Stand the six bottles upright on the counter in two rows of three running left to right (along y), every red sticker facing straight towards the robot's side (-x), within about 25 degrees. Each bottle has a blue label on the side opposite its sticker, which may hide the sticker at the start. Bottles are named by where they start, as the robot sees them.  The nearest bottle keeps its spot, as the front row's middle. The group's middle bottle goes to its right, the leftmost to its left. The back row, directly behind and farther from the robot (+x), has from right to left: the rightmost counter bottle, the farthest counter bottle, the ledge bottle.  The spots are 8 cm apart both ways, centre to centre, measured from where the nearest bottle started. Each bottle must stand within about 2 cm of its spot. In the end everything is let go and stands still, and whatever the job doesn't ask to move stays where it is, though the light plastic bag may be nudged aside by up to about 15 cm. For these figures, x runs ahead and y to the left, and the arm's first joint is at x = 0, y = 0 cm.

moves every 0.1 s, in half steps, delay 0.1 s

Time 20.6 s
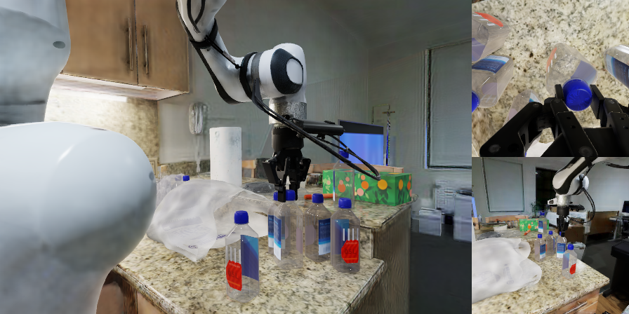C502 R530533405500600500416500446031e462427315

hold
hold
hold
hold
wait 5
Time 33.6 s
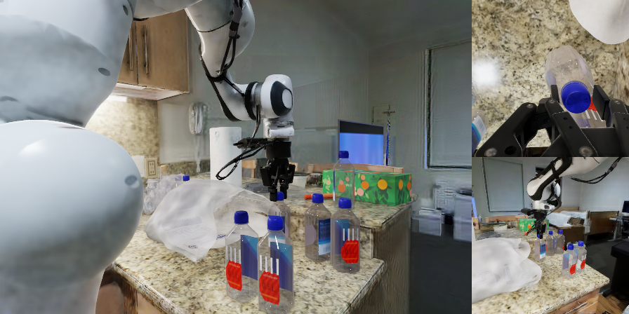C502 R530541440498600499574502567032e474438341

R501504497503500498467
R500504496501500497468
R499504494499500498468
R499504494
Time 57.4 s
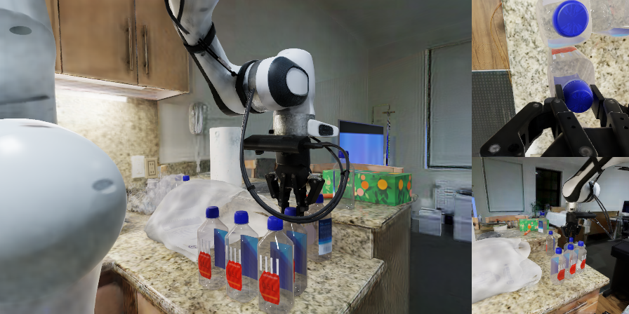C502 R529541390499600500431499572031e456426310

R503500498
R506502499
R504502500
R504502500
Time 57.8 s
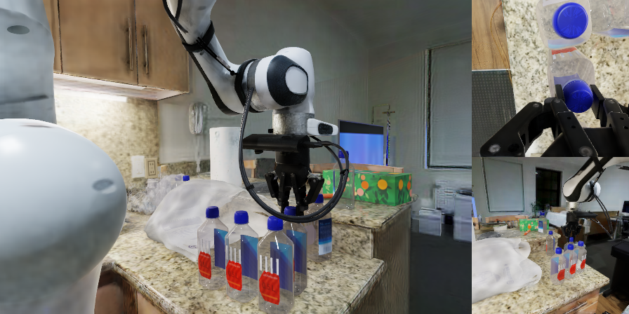C502 R529541390500600500431500572031e456426309

hold
hold
hold
hold
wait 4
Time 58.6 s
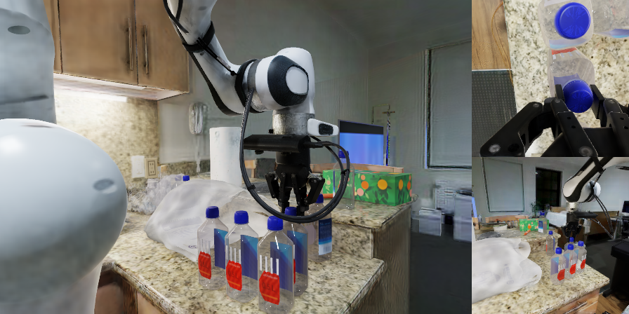C502 R530541390500600500431500572031e456426310

hold
R502498503
R502498503
hold
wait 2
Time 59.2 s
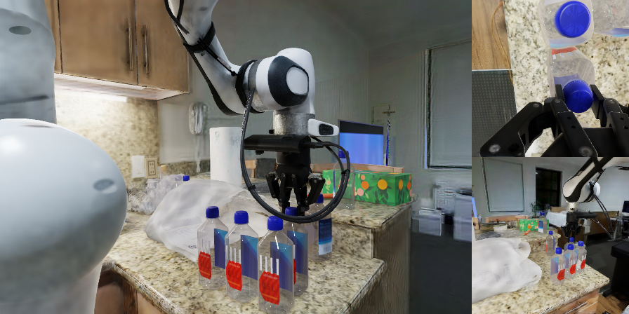C502 R530541390500600500431500572031e456426310

hold
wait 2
R499500498500500500530
R499500498500500500530
R499500498500500500530
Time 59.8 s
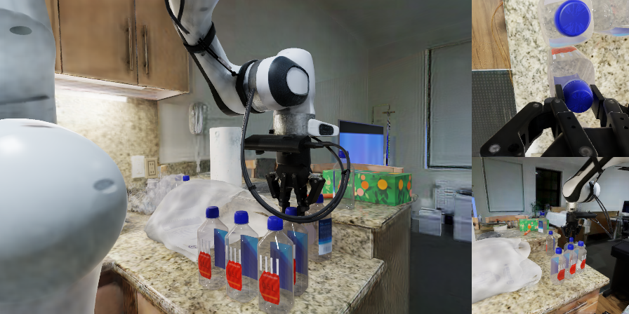C502 R530541390500600500431500572037e457426310

R499500498500500500524
R499500498500500500516
R499500498500500500507
hold
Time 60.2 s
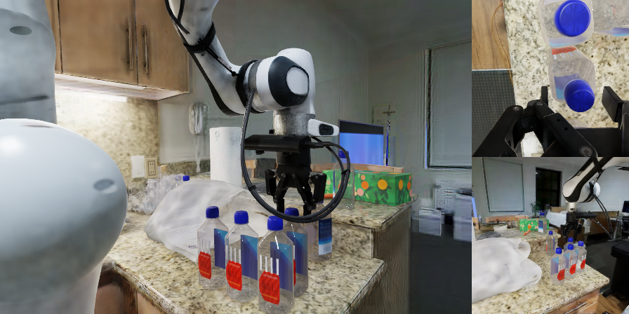C502 R530541390500600500431500572062e457426310

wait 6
R499488498500510500500
R499474498500520500500
R500442500500534500500
R501410502500544500500
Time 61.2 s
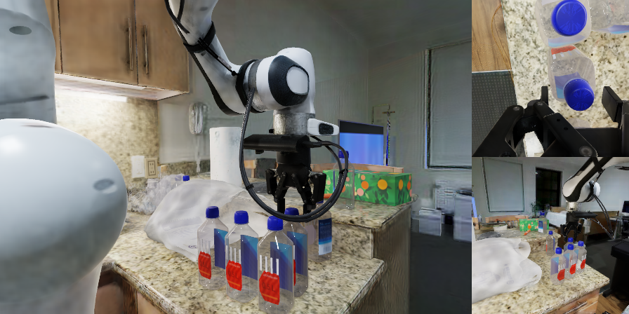C502 R530540391500600500437500577061e456426309

R515410521500548500500
R529424543500548500500
R533450550498540501500
R542478563496538505500
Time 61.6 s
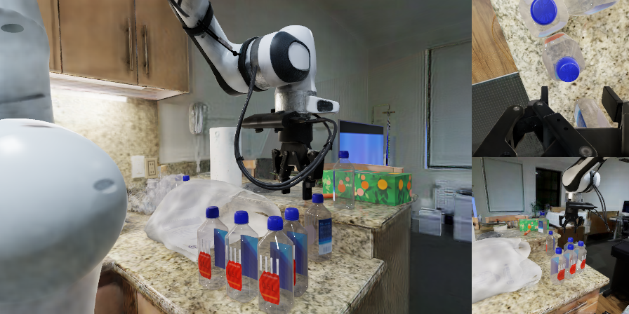C502 R533527395502600502456499590061e456426309

R549496575496538505500
R553506578494536506500
R556510583494538506500
R558508586494538506500
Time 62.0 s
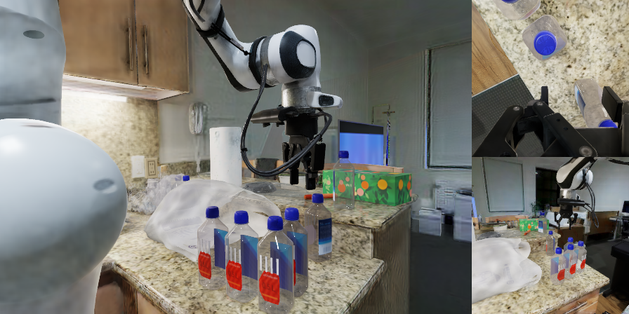C502 R540526405501600502473498596061e462428316

R556506583496536505500
R556506583496538505500
R550506577496536505500
R543506570496534505500
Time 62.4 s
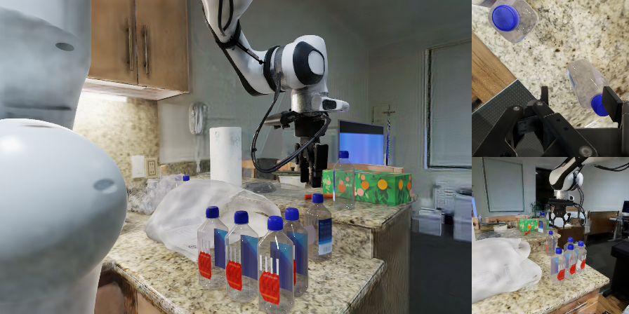C502 R548527416501600502492498600061e470431326

R532506555496526505500
R525508548496522505500
R520510539495518503500
R517510534495516503500
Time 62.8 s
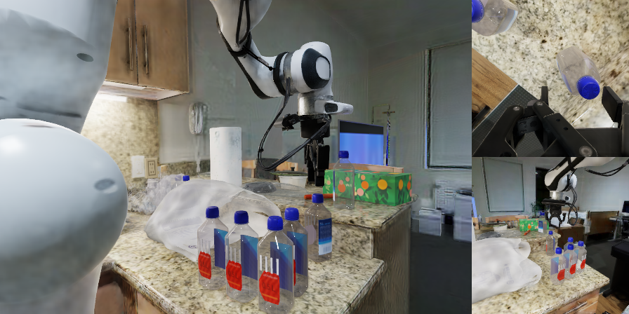C502 R553527423501600502504498600061e475434332

R511510529498514504500
R509510525498512504500
R504508518498508504500
R504510518496506505500
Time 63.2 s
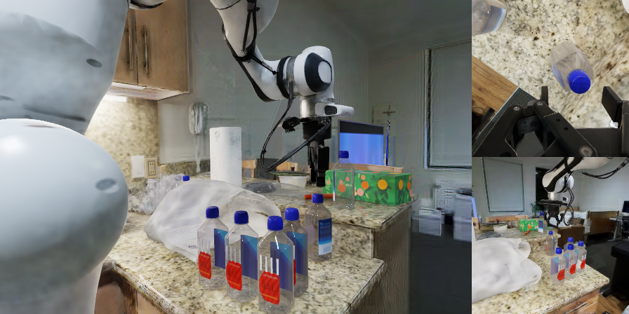C502 R555528426502600502510498599061e478437335

R503510517496506505500
R504512518496504505500
R504510514
R501508509
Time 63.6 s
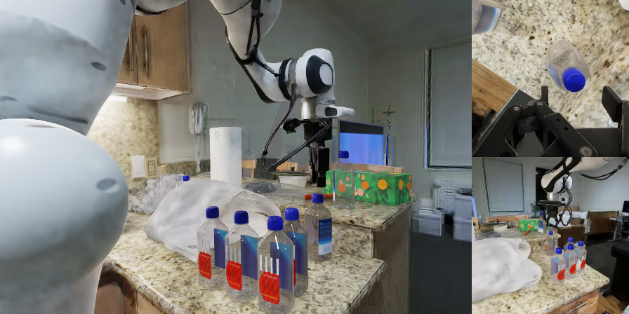C502 R556529428501600501512499599061e479438337

R497506507
R495504503
R494502501
R494502501
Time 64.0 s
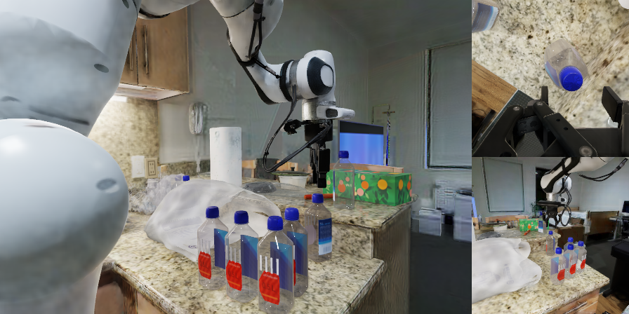C502 R556530428501600501512499599061e480439337

R495504503
R498504504
R499504503
hold
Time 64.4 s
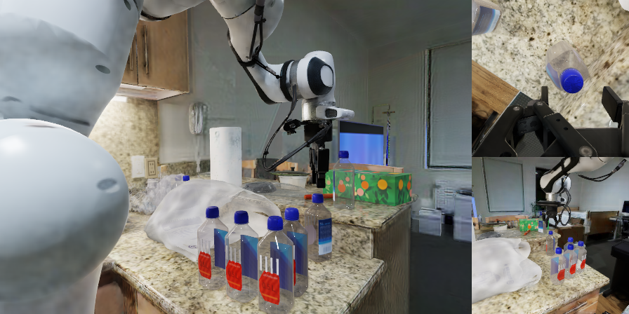C502 R556530429500600499512501599061e480439338

hold
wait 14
R498516501
R498534501
R498554501
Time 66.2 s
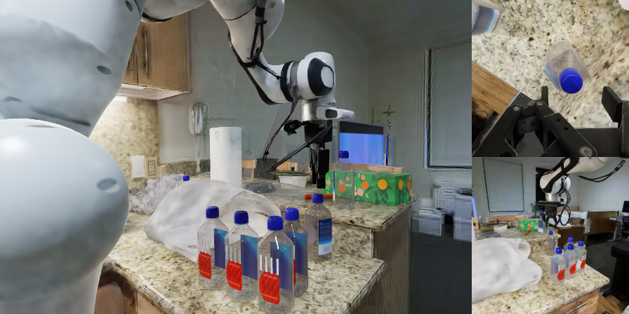C502 R556531429499600499512501599061e481440339

R500570504
R504560507
R505550508
R505538508505502497500
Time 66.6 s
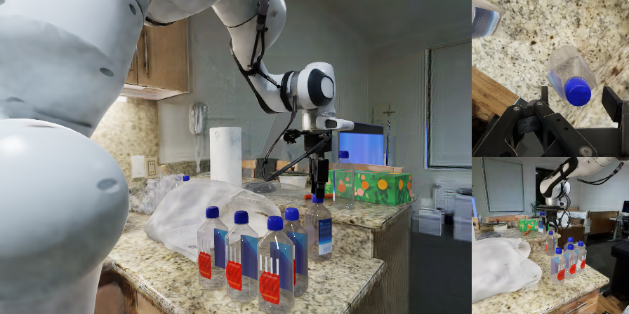C502 R555538428498600498512503599061e482440340

R505526508505502497500
R505518508505500497500
R505514508505500497460
R505512508505500497460
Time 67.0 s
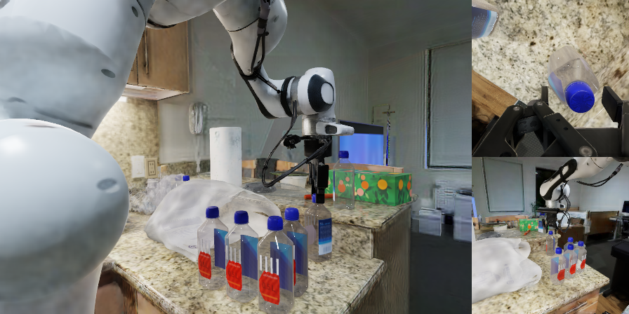C502 R555540428498600498513502599059e482441340

R505512508505500497460
R505512508505500497460
R503510505503500498460
R500506504502500499467
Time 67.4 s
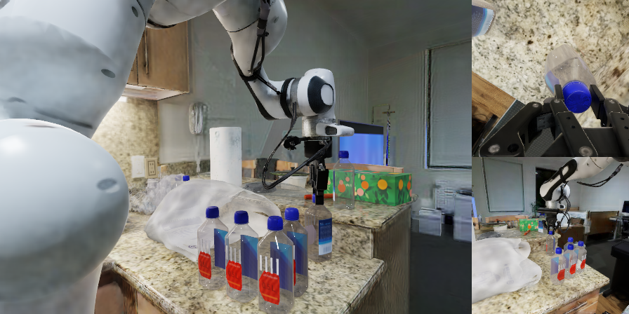C502 R556541429499600499513501599031e482441340

R499506503502500499469
R498506501500500500469
R498506501500500500469
R497506499
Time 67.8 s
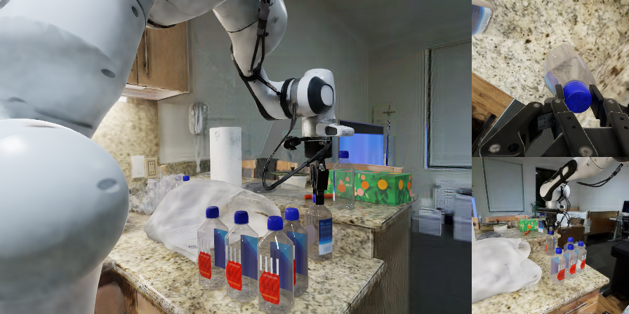C502 R556541429500600500513500599031e482441340

R497506499
R497506499
R497506499
R497488499
R496472498
R492458495
R489446493
R489448493
R488458491
R486468490
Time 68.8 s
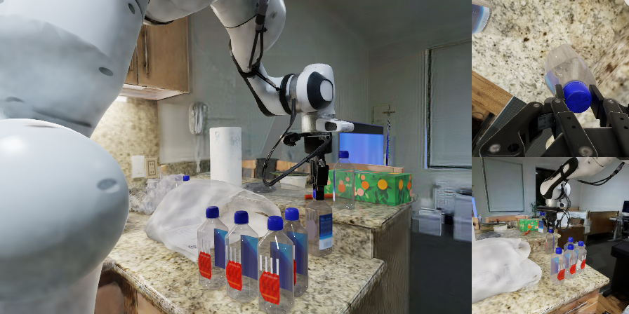C502 R556537430501600502513498599031e481440339

R486478490
R488480489
R488480489
R490480492
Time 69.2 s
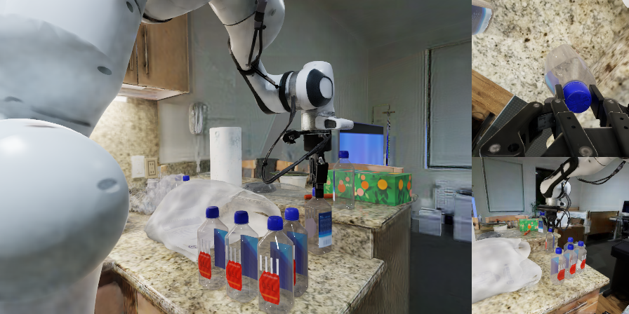C502 R556536429500600501513499599031e480439338

R495484496
R500490500
R503496501
R506502501
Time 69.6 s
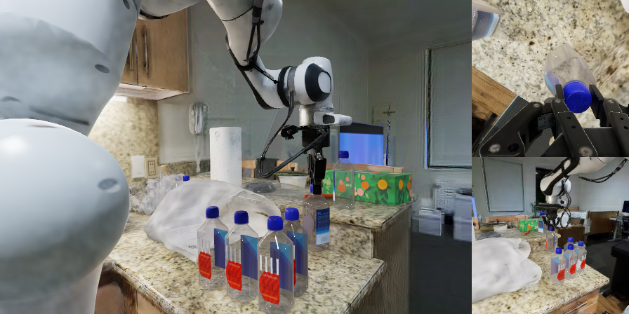C502 R554533428499600500512500599031e480439338

R506504501
R506504501
R504504502
R502504503
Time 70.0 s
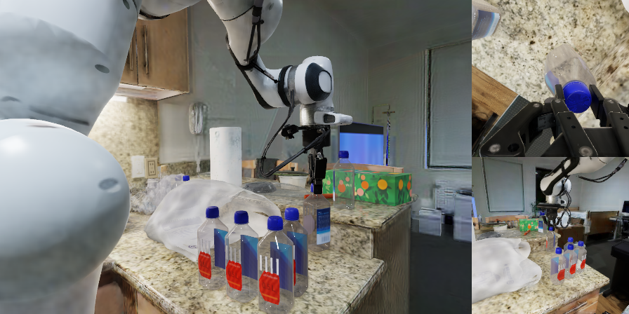C502 R555533428500600500513500599031e480439338

R502504503
R502504503
R502504503
R502502503
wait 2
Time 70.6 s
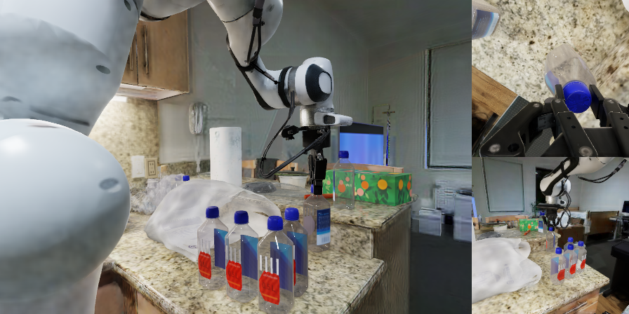C502 R555534428500600500513500599031e480439338

hold
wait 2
R500500500500474500490
R500500500500446500490
R502500499500406500490
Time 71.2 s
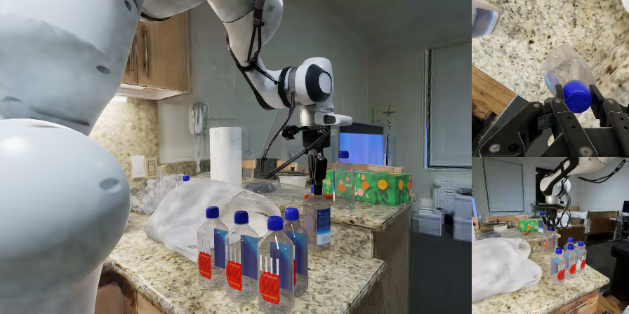C502 R555534429500600500505500600031e480439338

R502500499500376500490
R502500499500358500490
R502500496500350500490
R491502489500374500490
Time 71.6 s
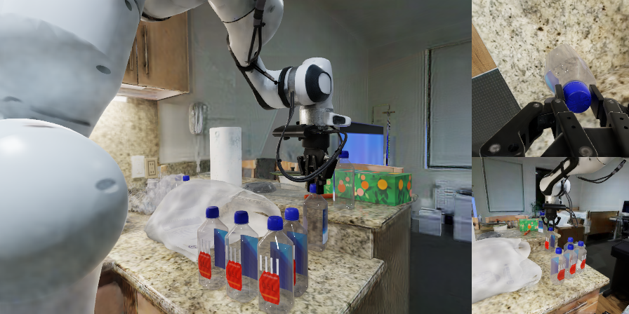C502 R554534429499600501445499583031e480439338

R479502482499398498490
R451504478499422498490
R424504472498434497490
R419502468498448497490
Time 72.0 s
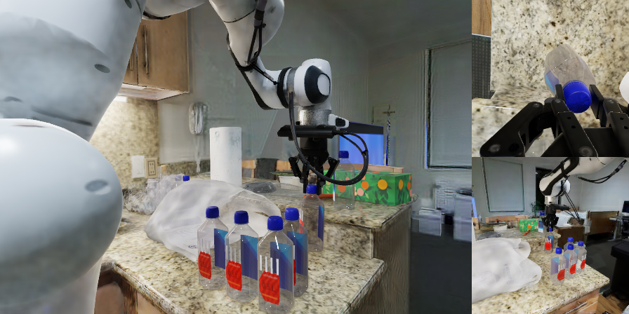C502 R550535430497600500415498552031e480438337

R411498466499452494490
R409496467500454493490
R408498470502456492490
R407500464504454491490
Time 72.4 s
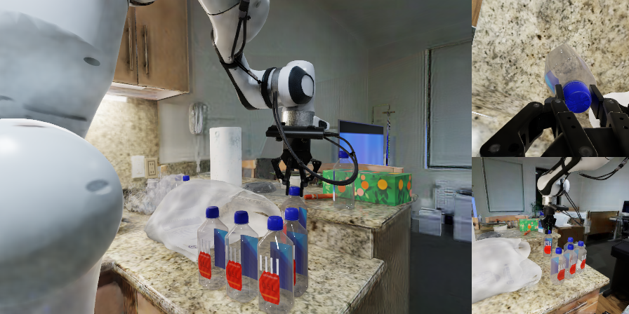C502 R536535428496600498406497534031e474435333

R405502458504454491490
R410504454505456492490
R419504437505454492490
R426502423506454494490
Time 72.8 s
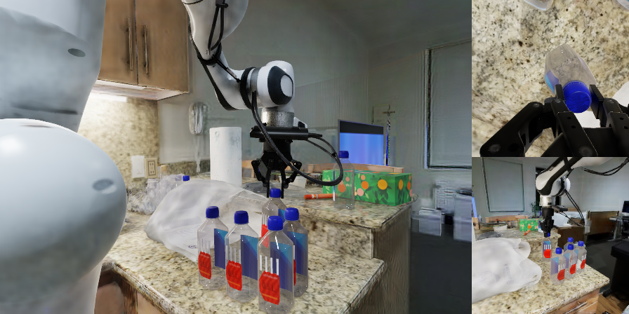C502 R523536424497600497401497515031e467431328

R437502417507456493490
R452500412508456495490
R465500413507456493490
R476500420508458495490
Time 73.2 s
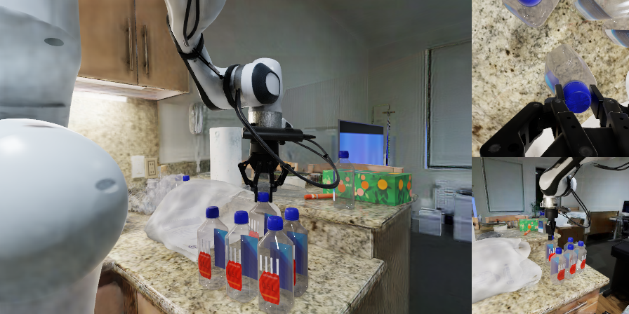C502 R515537414497600497400497495031e460428321

R488500439508468495490
R494504449508474495490
R498508459508476495490
R498512463507478496490
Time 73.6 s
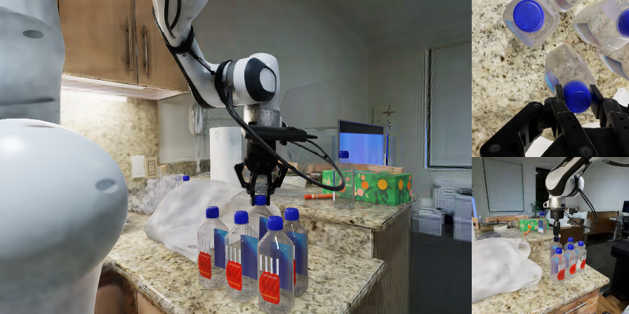C502 R513537407498600497402497482031e456427315

R499512468507480496490
R499510472506482494490
R502510480506486494490
R500514486507488493490
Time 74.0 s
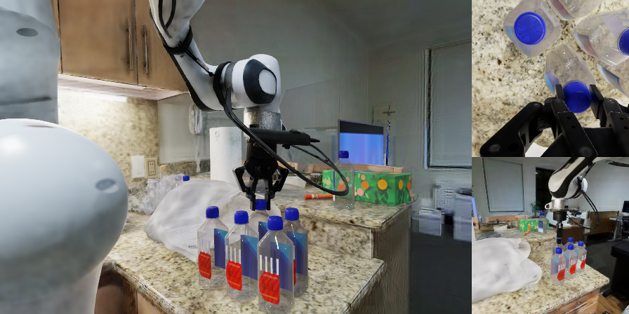C502 R513539404497600497403497476031e455427314

R502516487507490493490
R503516489506490494490
R503510489506490494490
R504504491506492494490
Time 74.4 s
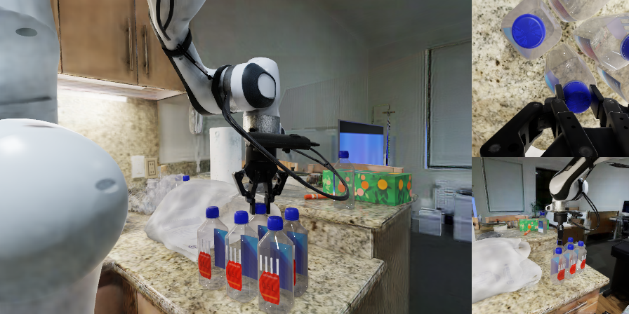C502 R513541404498600497403497474031e455427314

R504504491506492494490
R504504491506492494490
R504504491506492494490
R501504490505494497490
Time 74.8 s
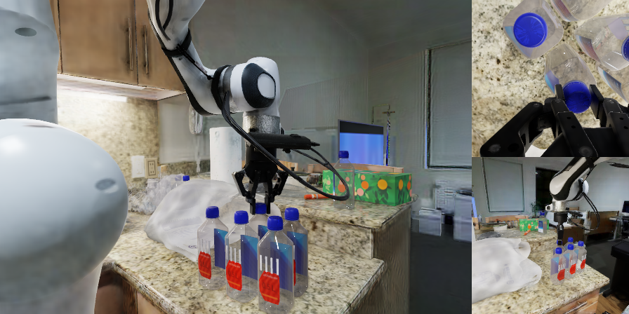C502 R513541404499600499404498472031e454426313

R502504492
R501504494
R502504496
hold
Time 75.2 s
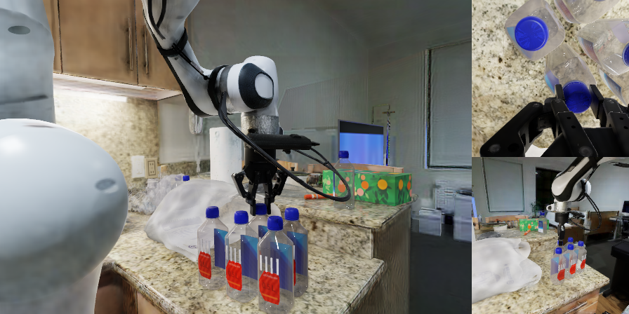C502 R513541402500600500404500470031e453426311

hold
hold
hold
hold
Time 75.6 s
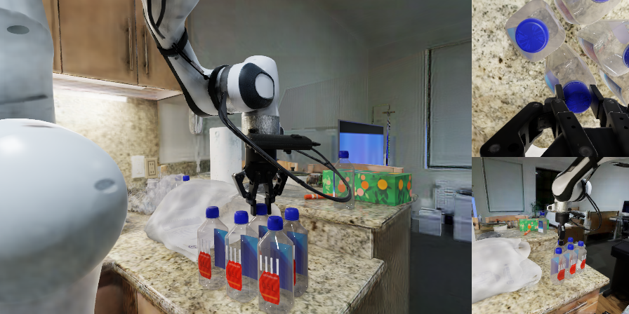C502 R513541402500600501404500471031e453426311

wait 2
R498502501498500501531
R498502501498500501531
R498502501498500501531
R499500503500500500524
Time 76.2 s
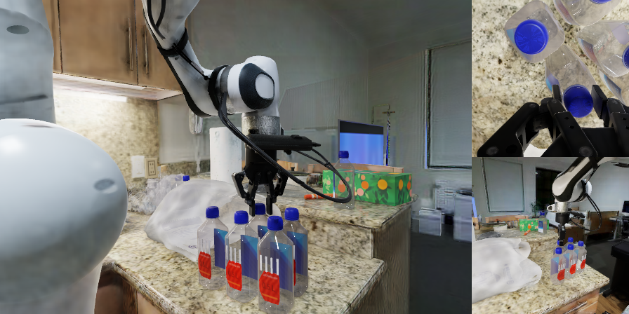C502 R513542402500600500404500471045e453426311

R501496506500500500516
R501494509500500500508
R501494509
R503494508
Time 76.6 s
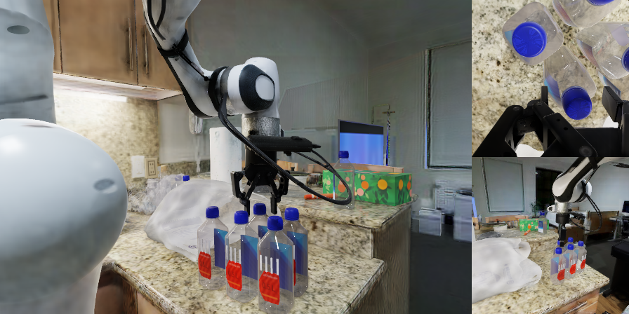C502 R513542402499600500404499471061e453426311

R503496508
R501496506
R499500503
R498500501
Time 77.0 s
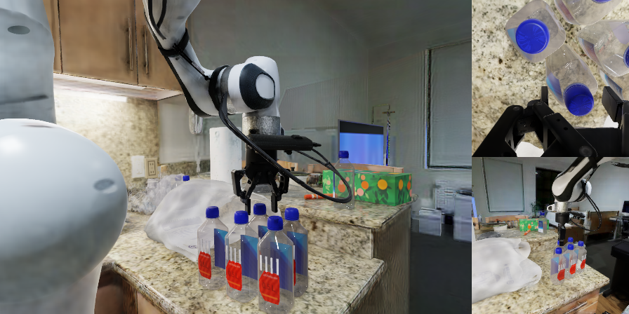C502 R514541402500600500404500471061e453426312

hold
R497484499500506500500
R497468499503512501500
R501430502508522502500
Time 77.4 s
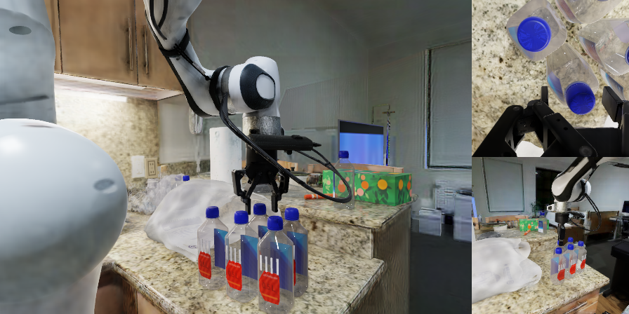C502 R514541403500600501404500472061e453426311

R506396501511530503500
R525394510511530503500
R545408519511530503500
R560430529508528502500
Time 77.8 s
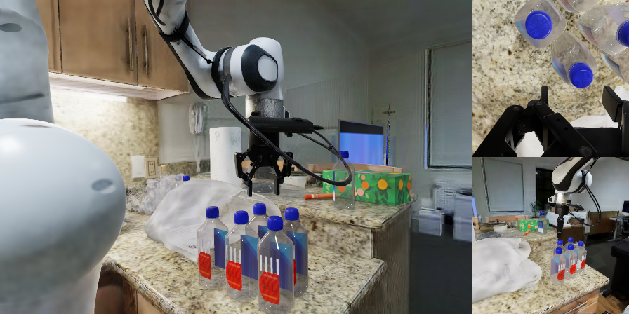C502 R517527407500600507401501483061e452426310

R546462521505522504500
R551474529505520504500
R557478538505522504500
R568472545505524504500
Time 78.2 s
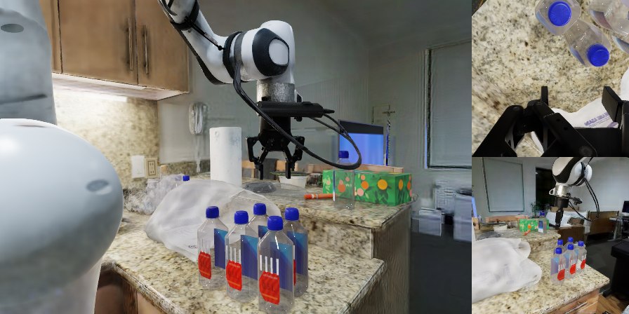C502 R525521411501599511400501492061e454426311

R555478536505520504500
R558476537505520504500
R562474539505522504500
R571468546507524503500
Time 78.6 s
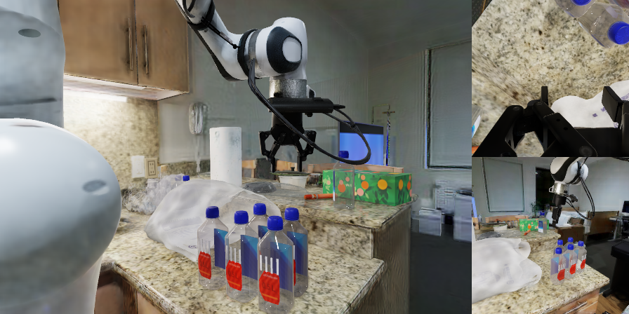C502 R534517417502599515400502500061e459427316

R554476534505520504500
R558476537505520504500
R562474539505522504500
R571468546505524504500
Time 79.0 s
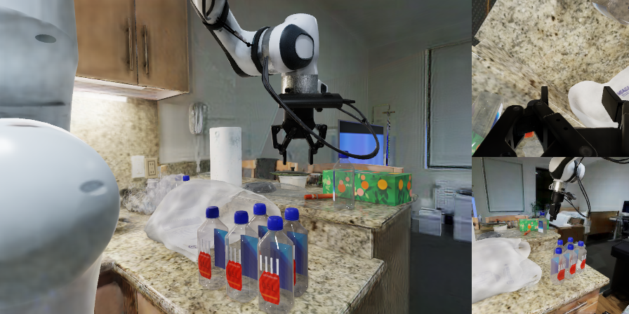C502 R542513424503598519400502508061e465429321

R555476536502520503500
R559476539504520502500
R563476541504522502500
R572470547507524503500
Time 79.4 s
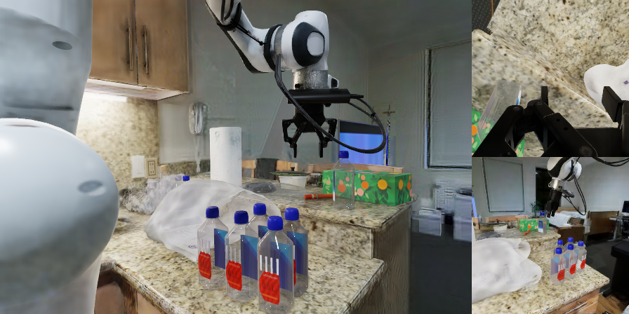C502 R551509430505597522401501517061e470431325

R557476535504520502500
R560476536504520502500
R565476540504522502500
R573470546506524501500
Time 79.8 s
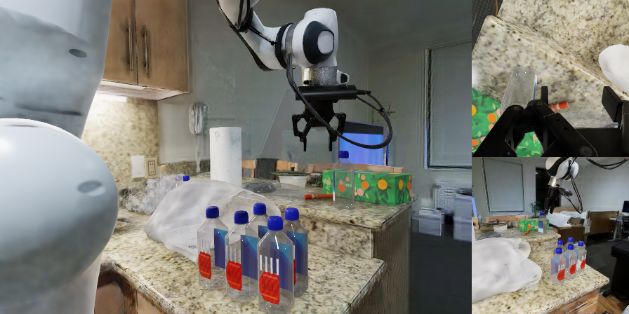C502 R560505436507596526403501525061e475434330

R559478534503518501500
R564486538503520501500
R566494541503520501500
R570496544504522500500
